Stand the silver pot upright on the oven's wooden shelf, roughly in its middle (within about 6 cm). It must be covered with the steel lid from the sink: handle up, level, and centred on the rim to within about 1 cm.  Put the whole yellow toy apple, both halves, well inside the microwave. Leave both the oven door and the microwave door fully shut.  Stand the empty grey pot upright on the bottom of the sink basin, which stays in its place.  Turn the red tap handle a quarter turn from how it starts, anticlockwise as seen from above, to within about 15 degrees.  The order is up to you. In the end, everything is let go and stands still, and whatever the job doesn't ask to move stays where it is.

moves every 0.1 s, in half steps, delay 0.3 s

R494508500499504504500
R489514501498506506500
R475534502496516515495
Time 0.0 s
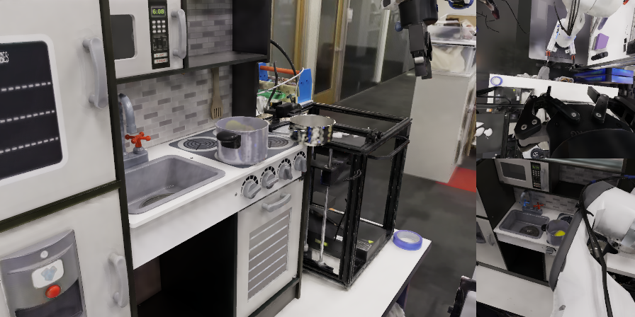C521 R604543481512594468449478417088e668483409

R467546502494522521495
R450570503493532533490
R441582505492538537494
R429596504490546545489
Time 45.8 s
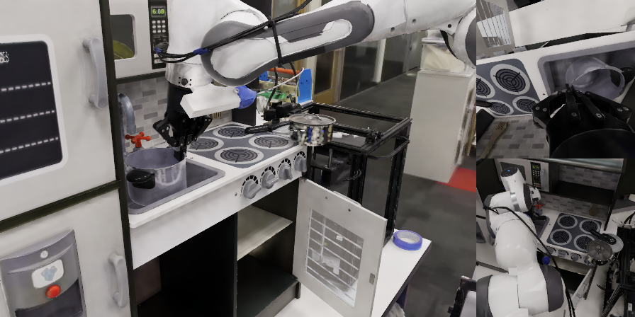C521 R472581462484597520423501436004e600512423

R498516499
R498504499499500502520
R500504500500500500519
R500504500500500500519
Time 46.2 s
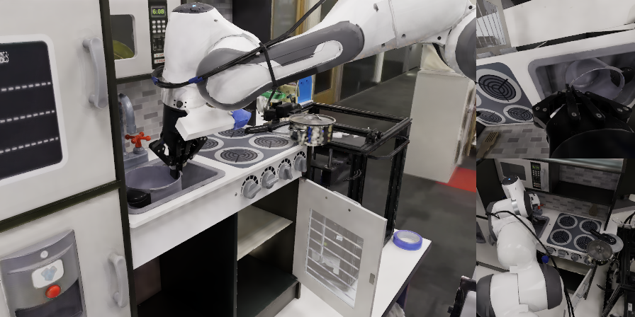C521 R470590462484597520423501436004e598515423

R501500498500500500509
hold
hold
R501488498
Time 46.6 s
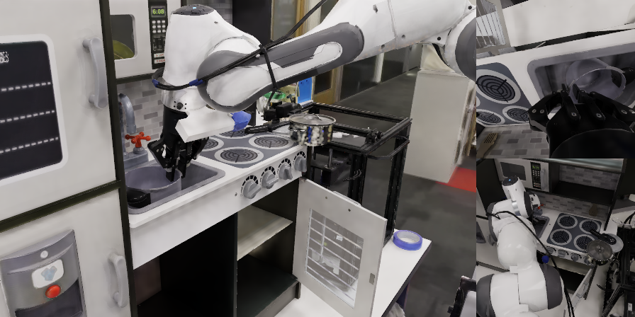C521 R470590462484597520423501436024e598515424

R502476499
R504454499502496501500
R505444497504494499500
R501450502517480498494
R497464510528468497494
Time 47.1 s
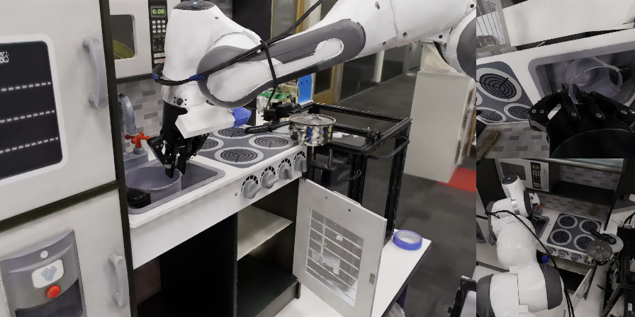C521 R470587462483596521424501436024e598514423

R494476517537458499489
R494474521543454501494
R496470522545452501488
R495472519546450500493
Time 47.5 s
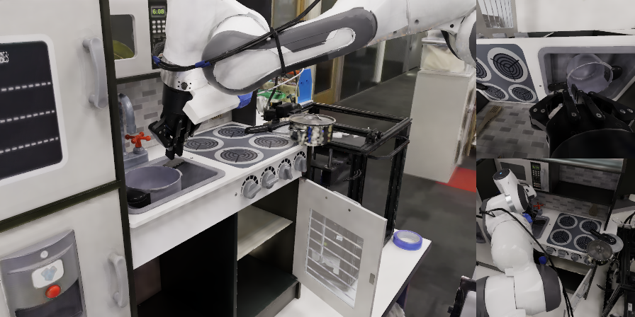C521 R470577463480593531436512424017e601511421

R490476522547454496490
R486482523550458492500
R477492519553464487500
R470498519557468486500
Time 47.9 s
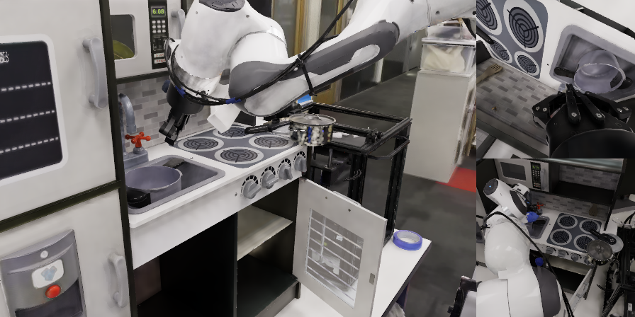C521 R467571468465580550467539414004e606505418

R466504520555474486500
R464504520553478487500
R467502524540484490500
R470508527526490494500
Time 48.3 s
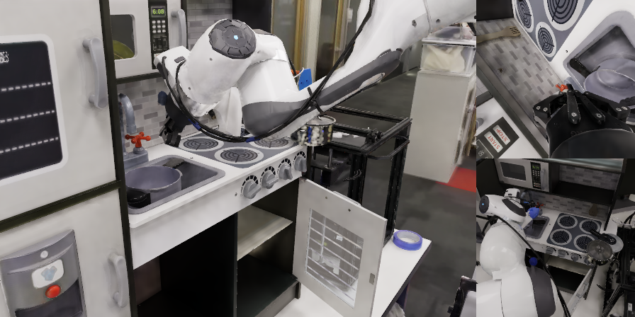C521 R463569472457561567494572431000e605505415

R476510527511494497500
R481510524
R490504514
R495502505
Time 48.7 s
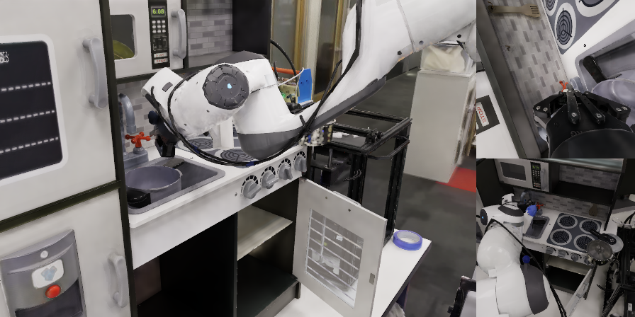C521 R457571476453546575506587451000e600511414

hold
hold
hold
hold
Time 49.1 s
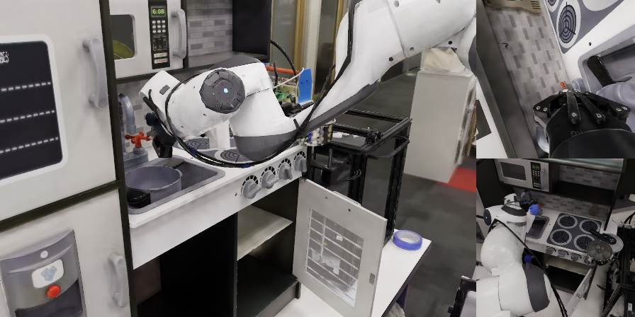C521 R455572479452545575507587452000e598513415

R496504507
R491506512499498502500
R491504520499482502500
R494500523500468500500
R500500533500460500500
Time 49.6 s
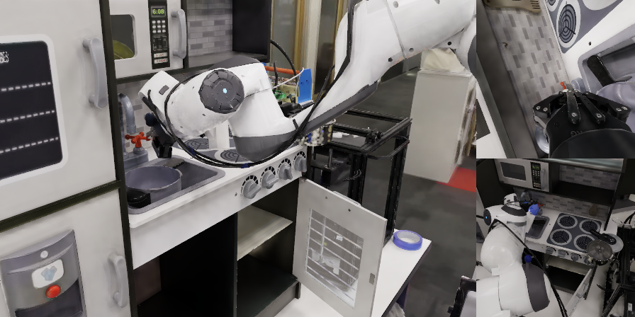C521 R455572479452545575507587452000e598513416

R496500530498458499500
R485502519498458501500
R479502517499458502500
R479502511502470501500
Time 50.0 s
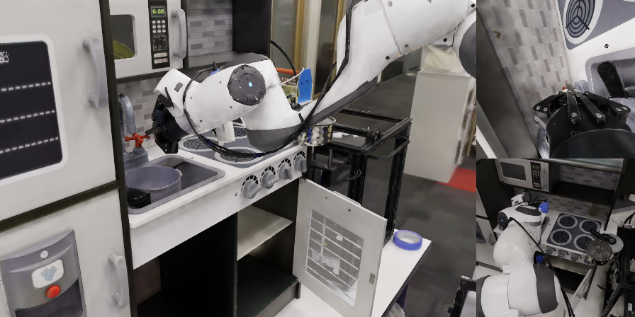C521 R453572484437546563517587454000e600513422

R484502504500482500500
R491498496500494500500
R498498493
hold
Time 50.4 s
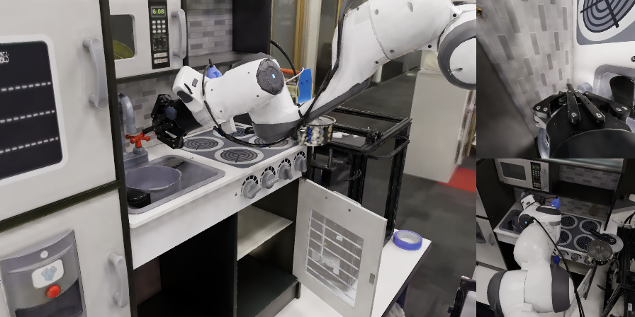C521 R450573488423545545528587460000e599516430

hold
hold
hold
hold
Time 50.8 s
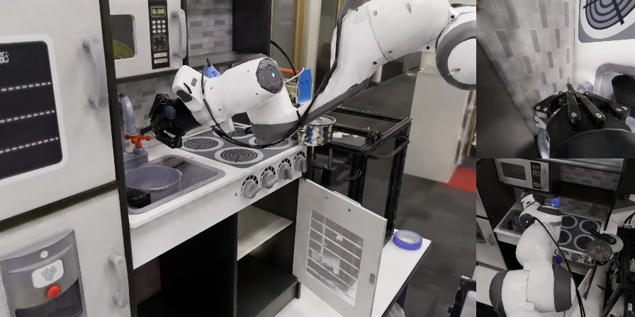C521 R449573487422545544528587460000e599517431

hold
hold
hold
hold
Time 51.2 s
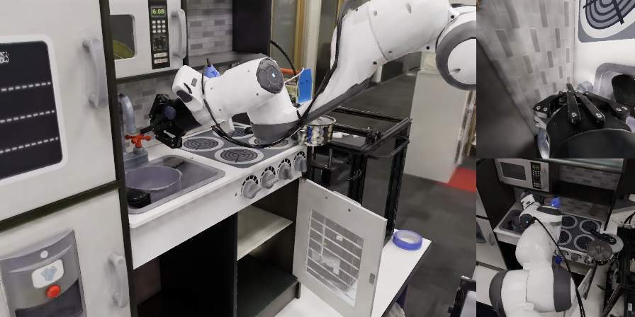C521 R449573487422545544528587460000e599517431

hold
R507494496
R517490490
R541474478
R558462470
R588454463500506500500
R607454462500512500500
